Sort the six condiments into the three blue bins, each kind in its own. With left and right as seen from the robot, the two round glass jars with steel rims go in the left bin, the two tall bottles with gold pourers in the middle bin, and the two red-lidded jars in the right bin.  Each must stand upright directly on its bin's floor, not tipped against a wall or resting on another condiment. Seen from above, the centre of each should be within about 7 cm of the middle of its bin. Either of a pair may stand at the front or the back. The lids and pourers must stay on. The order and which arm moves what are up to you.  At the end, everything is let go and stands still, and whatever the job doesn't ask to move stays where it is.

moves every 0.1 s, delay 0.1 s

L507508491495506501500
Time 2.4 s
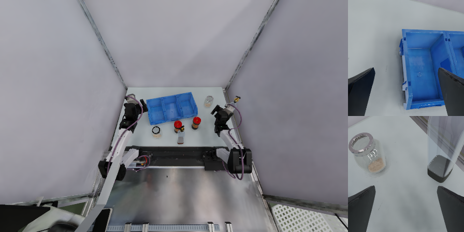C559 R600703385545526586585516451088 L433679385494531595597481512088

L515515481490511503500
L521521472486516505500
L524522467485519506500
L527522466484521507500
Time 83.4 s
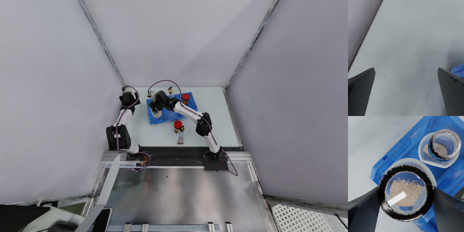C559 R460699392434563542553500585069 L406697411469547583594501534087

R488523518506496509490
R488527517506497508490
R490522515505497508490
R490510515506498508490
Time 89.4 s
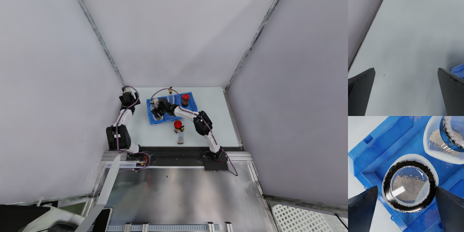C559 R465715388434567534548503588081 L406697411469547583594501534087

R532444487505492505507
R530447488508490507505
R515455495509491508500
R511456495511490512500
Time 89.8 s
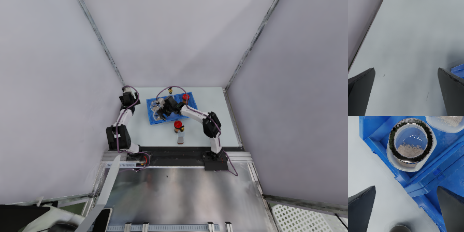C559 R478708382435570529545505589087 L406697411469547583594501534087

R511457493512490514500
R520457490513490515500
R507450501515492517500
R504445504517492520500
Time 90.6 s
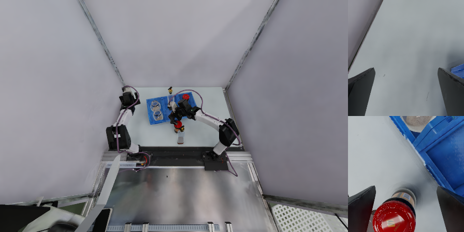C559 R499704369428565525539509592087 L406697411469547583594501534087

R506449503519492520500
R517455497518492520500
R510455501517493518500
R509451502518492518500
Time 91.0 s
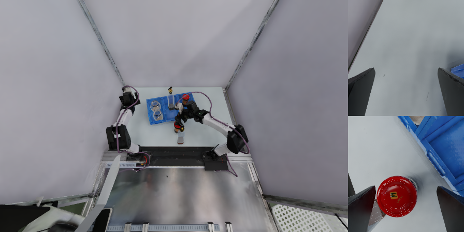C559 R508702365423559526538510592087 L406697411469547583594501534087

R510452501518490518500
R520457496517490517500
R513459500516491515500
R512460495516489515500
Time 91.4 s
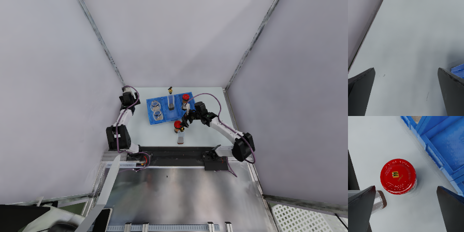C559 R517696362418550527536509593087 L406697411469547583594501534087

R514465490515488514500
R524470485514488514500
R517469489514489512500
R512472483515488513500
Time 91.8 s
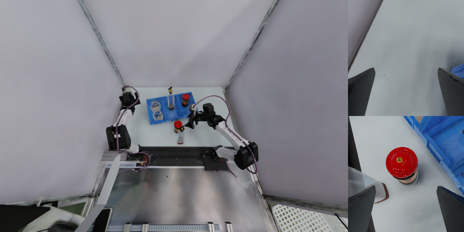C559 R526692357412541525531509595087 L406697411469547583594501534087

R510479476515487513500
R515486469514488513500
R510480479514490512500
R502482477515490512500
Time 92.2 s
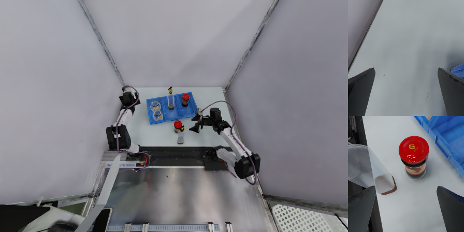C559 R532693347408533522527509596087 L406697411469547583594501534087

R497489475514490511500
R497496472513491511500
R497489480514493510500
R495482487515494511500
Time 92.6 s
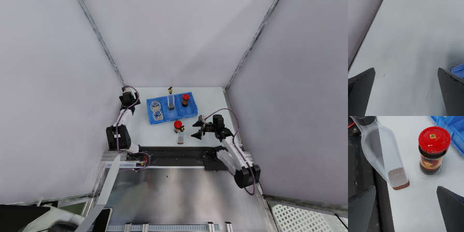C559 R533698336406527518522509597087 L406697411469547583594501534087

R495482492515494510500
R495486494513495509500
R495483495513495508500
R494480498514496507500
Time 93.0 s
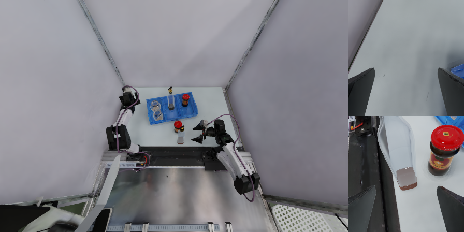C559 R533701332404523518520510597087 L406697411469547583594501534087

R494479499514496507500
R494481498513496506500
R495481498513496506500
R495481498513496506500
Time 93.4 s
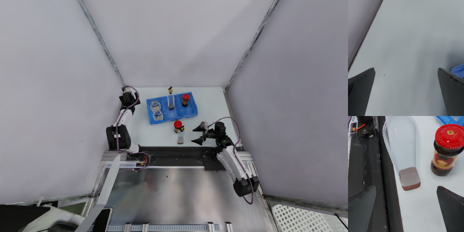C559 R533702330404521518520510598087 L406697411469547583594501534087

R495480501513496506500
R495479503513496505500
R495477504513496505500
R495477504514496505500
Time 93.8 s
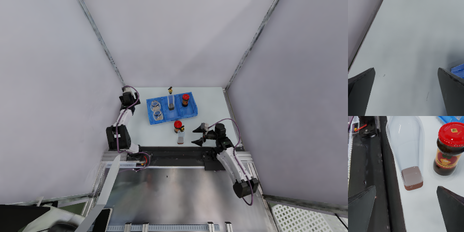C559 R533703329404520518520510597087 L406697411469547583594501534087

R495477504514496504500
R495477504514495504500
R495478505513496504500
R496479506512497504500
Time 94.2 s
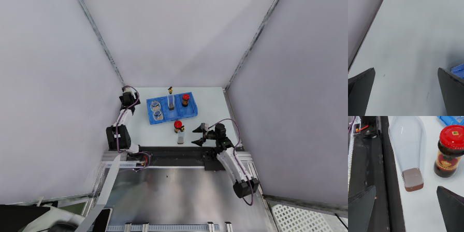C559 R532701329403518516518508598087 L406697411469547583594501534087

R497482506511498503500
R498486505508499502500
R499489504506500501500
R500493503503501500500
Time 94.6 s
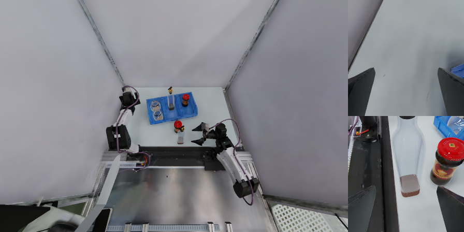C559 R531697330402514516516500599087 L406697411469547583594501534087

R500497502
hold
R501503501
R501503501
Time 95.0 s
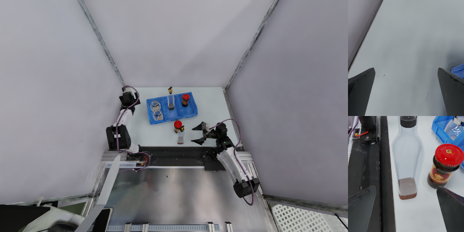C559 R531696330402514515515499599087 L406697411469547583594501534087

R501503501
R501503501
R501503501
R501503500
R501502499
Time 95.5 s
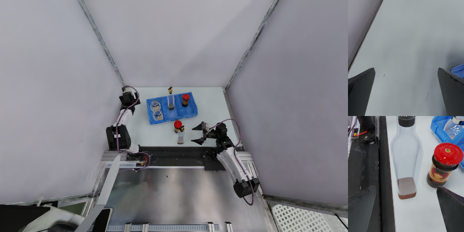C559 R531696330402515516516499599087 L406697411469547583594501534087

hold
hold
hold
hold
